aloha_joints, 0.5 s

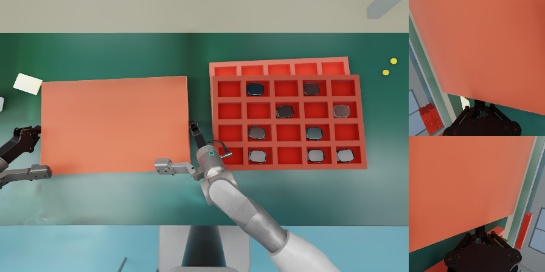R joints 2 11 -48 -94 -80 26 37, 413 39 38, 70 30 -64, 59 26 76, 0. L joints 23 58 -4 -70 46 -35 -4, 393 512 38, 72 -25 -65, -60 23 -76, 0. Camera 293 -3 735, 11 0 -99, 1 -100 0
[0.405, 1.020, -0.065, -1.227, 0.805, -0.607, -0.074, 0.00, 0.042, 0.190, -0.835, -1.644, -1.403, 0.453, 0.649, 0.00]

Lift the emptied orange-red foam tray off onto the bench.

[0.363, 1.000, -0.029, -1.195, 0.831, -0.631, -0.050, 0.00, 0.052, 0.178, -0.853, -1.608, -1.391, 0.448, 0.612, 0.00]
